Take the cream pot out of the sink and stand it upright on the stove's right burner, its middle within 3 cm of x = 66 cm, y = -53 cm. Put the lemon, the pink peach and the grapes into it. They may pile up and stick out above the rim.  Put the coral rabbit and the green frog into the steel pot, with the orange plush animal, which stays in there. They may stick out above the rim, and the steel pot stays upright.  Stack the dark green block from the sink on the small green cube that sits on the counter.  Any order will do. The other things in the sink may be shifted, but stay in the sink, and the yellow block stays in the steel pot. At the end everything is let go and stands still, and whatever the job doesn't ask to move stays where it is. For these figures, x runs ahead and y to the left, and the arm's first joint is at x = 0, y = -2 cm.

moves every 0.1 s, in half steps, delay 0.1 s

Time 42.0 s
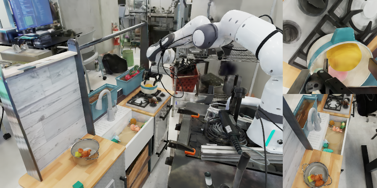C528 R513653584472596508406474476071e583543483

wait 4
R502474501
R504448500
R508430493501494498500
R510434485503488495500
R503456465507484492479
R495470447508482490479
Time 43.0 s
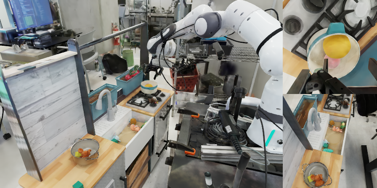C528 R514640583473596508407476470069e584531481

R488492434508484490482
R490504435507486492493
R491516438506488494500
R491520438506490494500
R488520439507490495500
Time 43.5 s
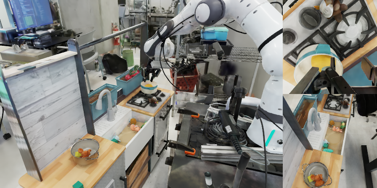C528 R510639566478597510411484457049e580518475

R489522441507490495500
R489524441506490494500
R488524443506490494500
R488524443506490494500
R491526442506490494500
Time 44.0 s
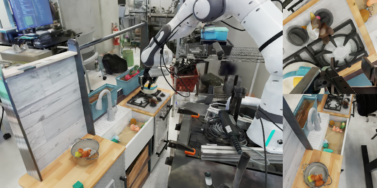C528 R506645550482597512416491447049e575513468

R490526444506490494500
R489526446506490494500
R487526445506490494500
R488528448507490495500
R488530448507490495500
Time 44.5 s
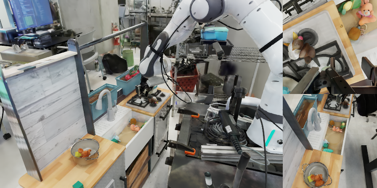C528 R502652534485598515421497438049e569513462

R489534449506490494500
R487534449505490496500
R486532451505492496500
R487538452507492495500
R487540454507492495500
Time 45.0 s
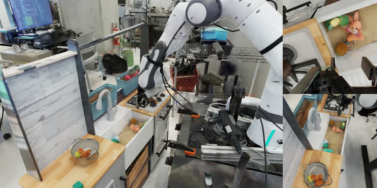C528 R498661519487598517428503431049e563515456

R493524476504496497500
R496522486504496497500
R496522491505494496500
R490532476505492496500
R490522485
